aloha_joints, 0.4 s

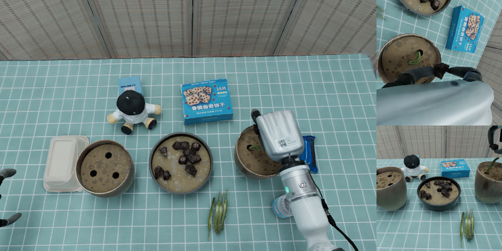R joints 18 -88 47 -114 -52 50 -73, 472 -205 214, 39 13 -91, 87 28 42, 17, tips 2 106 117, -9 125 142, -13 84 77, -31 89 70, -47 89 61. L joints -7 -65 -4 -90 87 83 7, 334 414 173, 46 -36 -81, 88 4 48, 96, tips -1 70 144, 10 156 152, 17 85 87, 30 82 75, 47 84 65. Camera 220 -23 861, 39 0 -92, -3 -100 -1
[-0.114, -1.138, -0.066, -1.575, 1.522, 1.442, 0.120, 1.00, -0.001, 0.070, 0.144, 0.010, 0.156, 0.152, 0.017, 0.085, 0.087, 0.030, 0.082, 0.075, 0.047, 0.084, 0.065, 0.320, -1.544, 0.820, -1.992, -0.900, 0.874, -1.280, 0.17, 0.002, 0.106, 0.117, -0.009, 0.125, 0.142, -0.013, 0.084, 0.077, -0.031, 0.089, 0.070, -0.047, 0.089, 0.061]

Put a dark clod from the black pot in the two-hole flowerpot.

[-0.114, -1.138, -0.066, -1.575, 1.522, 1.442, 0.120, 0.99, -0.001, 0.070, 0.144, 0.010, 0.156, 0.152, 0.017, 0.085, 0.087, 0.030, 0.082, 0.075, 0.047, 0.084, 0.065, 0.265, -1.714, 0.760, -1.734, -1.205, 0.843, -1.059, 0.00, 0.002, 0.106, 0.117, -0.009, 0.125, 0.142, -0.013, 0.084, 0.077, -0.031, 0.089, 0.070, -0.047, 0.089, 0.061]
